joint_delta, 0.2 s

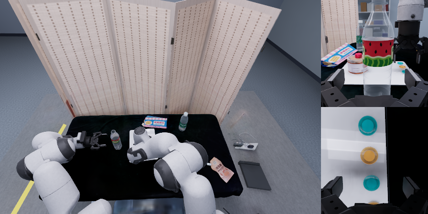R joints 29 28 5 -121 -5 149 77, 475 76 49, 0 0 -100, -99 -11 0, 85. L joints 42 51 -5 -97 -64 80 105, 545 362 122, 20 -98 -3, -98 -20 0, 85. Camera -60 -49 1156, 69 1 -72, 5 -100 4

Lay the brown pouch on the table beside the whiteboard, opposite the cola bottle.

R468451493429511523501501 L500500500500500500500501
